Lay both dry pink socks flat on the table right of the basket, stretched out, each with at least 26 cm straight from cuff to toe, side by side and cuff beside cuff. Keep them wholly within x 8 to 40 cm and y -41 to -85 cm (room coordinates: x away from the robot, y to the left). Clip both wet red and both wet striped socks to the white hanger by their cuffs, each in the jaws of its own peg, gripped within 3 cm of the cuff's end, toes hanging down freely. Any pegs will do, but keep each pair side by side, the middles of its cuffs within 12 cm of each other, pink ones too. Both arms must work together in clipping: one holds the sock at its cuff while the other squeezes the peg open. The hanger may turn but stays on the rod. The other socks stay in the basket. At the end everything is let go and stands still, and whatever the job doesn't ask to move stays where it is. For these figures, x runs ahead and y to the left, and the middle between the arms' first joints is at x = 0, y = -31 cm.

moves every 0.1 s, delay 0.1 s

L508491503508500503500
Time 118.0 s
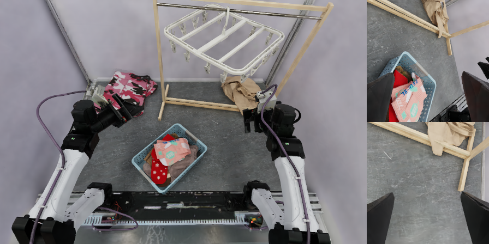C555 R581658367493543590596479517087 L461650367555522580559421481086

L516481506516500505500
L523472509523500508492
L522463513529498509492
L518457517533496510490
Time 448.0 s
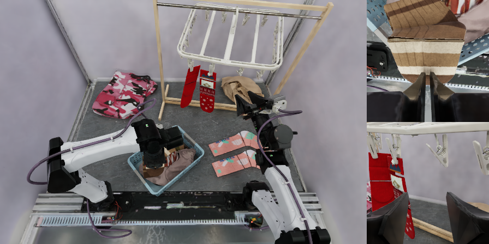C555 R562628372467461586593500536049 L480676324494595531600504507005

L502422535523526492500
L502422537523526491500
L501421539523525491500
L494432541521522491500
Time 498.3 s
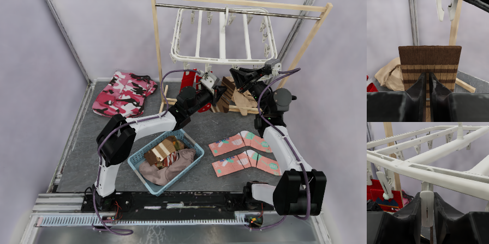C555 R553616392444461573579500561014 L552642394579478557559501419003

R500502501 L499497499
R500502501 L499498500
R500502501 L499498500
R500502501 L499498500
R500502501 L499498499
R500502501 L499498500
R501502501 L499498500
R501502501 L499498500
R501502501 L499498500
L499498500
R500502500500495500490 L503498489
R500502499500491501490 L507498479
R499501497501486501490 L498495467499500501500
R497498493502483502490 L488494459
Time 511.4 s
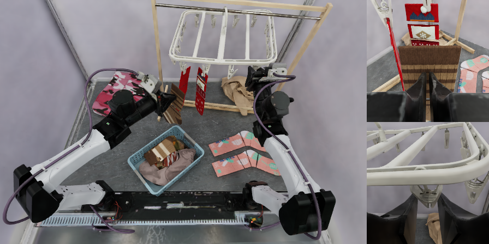C555 R572613393490463592599498510025 L500630370576494564565500424003

R498508505499474502500
R499504505501475502500
R499497503503475502500
R499489500506475502500
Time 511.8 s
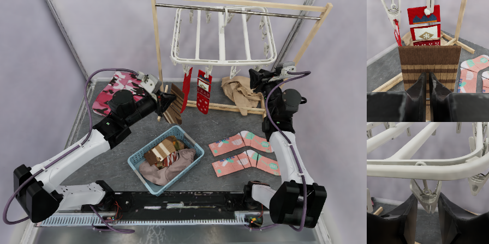C555 R574620397469470590594503533025 L500630370576494564565500424003

R500482499508476501500
R501479499509477501500
R502480499509478500500
R501482498509483500500
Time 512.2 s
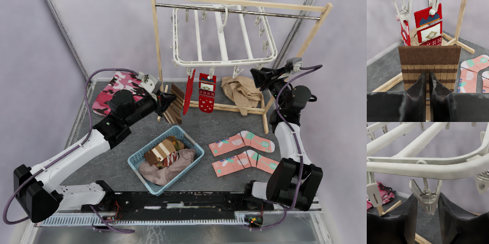C555 R577620400450469581584506554025 L500630370576495564565500424003

R501482497509487500500
R501483497509491500500
R503482499509494500500
R503483499508497500518
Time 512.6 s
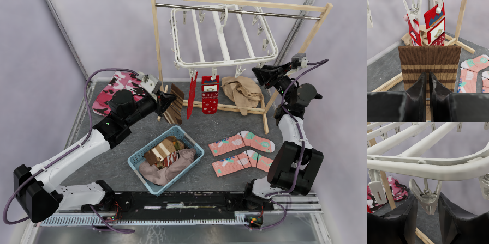C555 R577619401440467573576505565025 L500630370576495564565500424003

R502485498507500501518
R502486497507502501514
R504487498507504501500
R505488499506504502500
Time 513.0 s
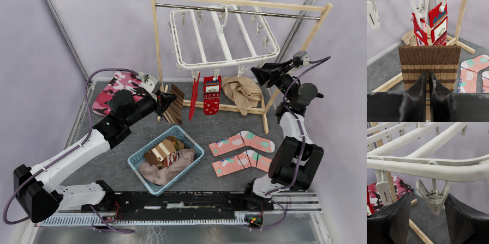C555 R577618400436467570573504568042 L500630370576495564565500424003

R505489500506505502500
R505490500505505502500
R512496493504504502500
R519503485503504502500
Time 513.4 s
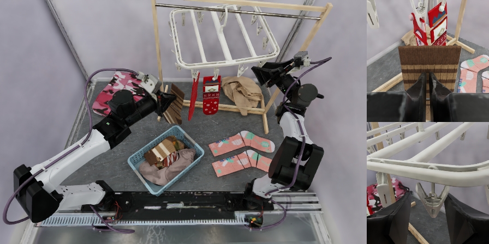C555 R577616400438464570574501567042 L500630370576495564565500424003

R523510477501502501500
R521518472
R512518468499503500500
R505518465499507500500
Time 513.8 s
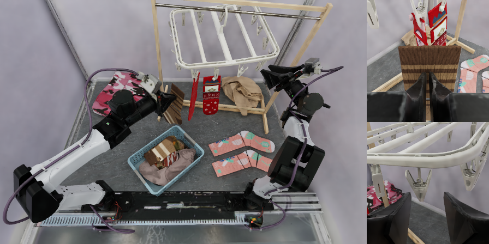C555 R587619394443462573579502562042 L500630370576495564565500424003

R495514467498513499500
R491509472499519498500
R493511482498525500505
R497519491495529502505
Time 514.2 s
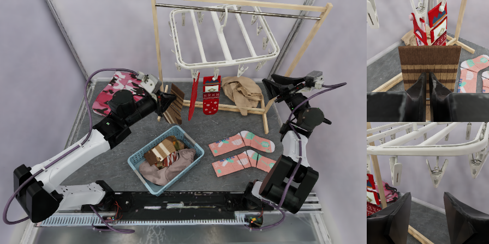C555 R583616381452459578586495550043 L500630370576495564565500424003

R499529499491530504505
R502535504488532505500
R499538509487534504500
R495539512486535503500
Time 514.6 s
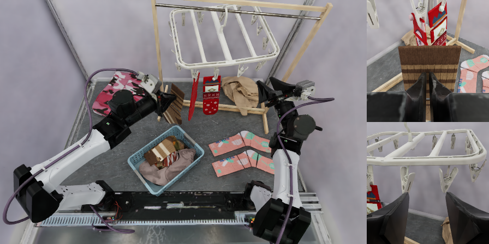C555 R576614376472455585595497530048 L500630370576495564565500424003

R488540517486537502500
R485539520486539500500
R487537520487540498500
R493531517489539496500
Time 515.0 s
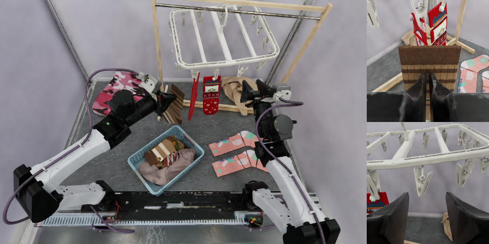C555 R563619379492460591600502509048 L500630370576495564565500424003

R500519510493535496500
R508505501498527498500
R507493496502521500500
R503486494504516501500
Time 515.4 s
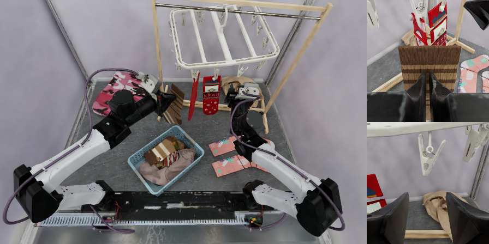C555 R561628383517469593598497481048 L500630370576495564565500424003

R494488496504512500500
R490493497502509499500
R491494498501507499500
R491493497502506499500
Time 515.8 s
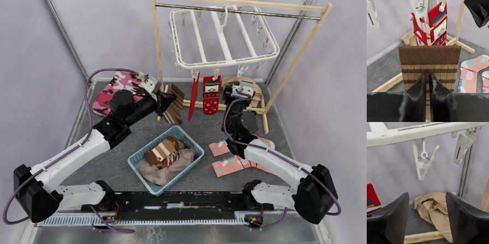C555 R559626383528467590595498470048 L500630370576495564565500424002

R489493497502505498500
R487495498501505498500
R489496499500503497500
R493495498501501497500
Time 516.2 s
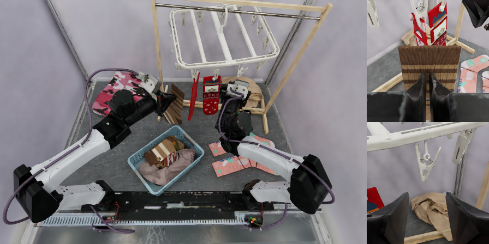C555 R557625383534467588593500464048 L500630370576495564565500424002

R495496497501499497500
R494496498501498497500
R492498499500498496500
R492498499500497496500
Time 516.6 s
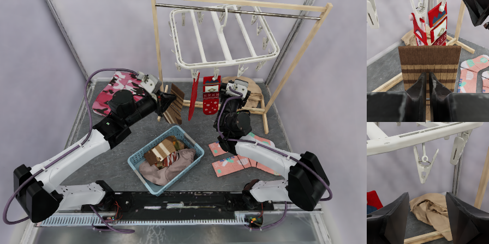C555 R558625383536466587593501462048 L500630370576495564565500424002

R492499500500497496500
R493499501500497497500
R495499501500498497500
R495499501500498497500
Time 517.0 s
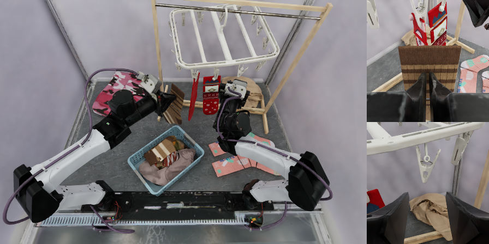C555 R557624383535466587593499463048 L500630370576495564565500424002

R496500501
R497500501
R498501501
hold
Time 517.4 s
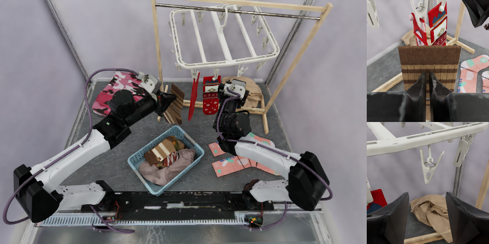C555 R556624383533465588593498464048 L500630370576495564565500424002

hold
hold
hold
R504497507501501500500
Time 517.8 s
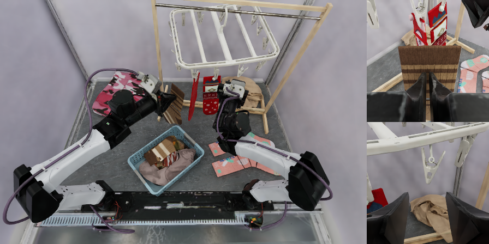C555 R556624383532465588593497465048 L500630370576495564565500424002

R507494513502502500500
R511490520503502500500
R514489523504503500500
R514489523504502500500
R512489522504501501500
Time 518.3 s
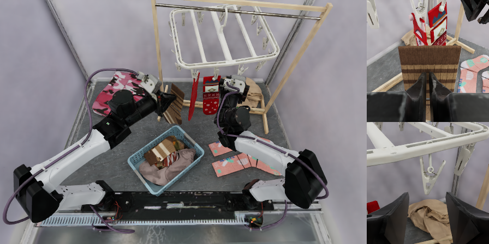C555 R559621388534463586592495462048 L500630370576495564565500424002

R508492516
R508492514
R507493513
R508493513
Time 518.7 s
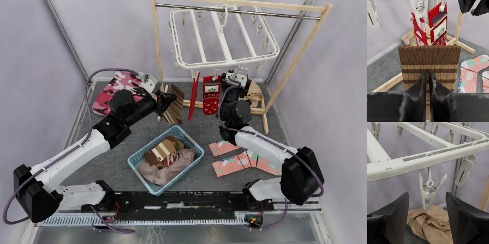C555 R560619393533461586592495462048 L500630370576495564565500424002

R507496511
R506498509
R507498509
R509496510
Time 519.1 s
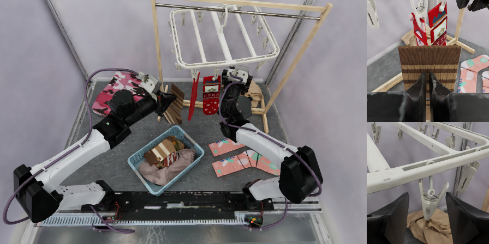C555 R561618395533461586593495463048 L500630370576495564565500424002

R509494510501501502500
R508495509
R507497506
R506499504501501503500
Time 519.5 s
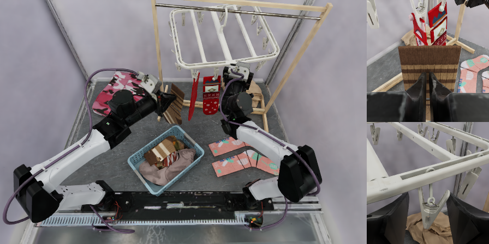C555 R562617398533461586593494463048 L500630370576495564565500424002

R506499503501501503460
R506498502502501503460
R506498502502501503462
R507499501501502503482
